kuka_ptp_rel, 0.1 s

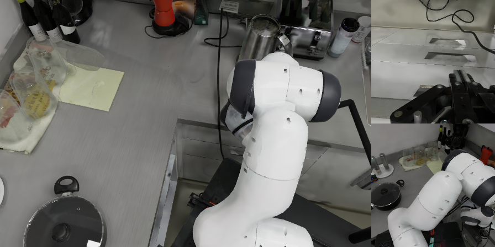R joints -70 36 0 -140 42 183 -44, 445 93 -21, 9 0 -100, -39 92 -3, 3. Camera -174 62 1142, 42 25 -87, 52 -85 0

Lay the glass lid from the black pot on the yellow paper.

PTP_REL {A1 6.95, A2 -3.45, A3 -4.52, A4 -2.37, A5 -3.93, A6 -1.66, A7 4.85}
GRIP(44.4)
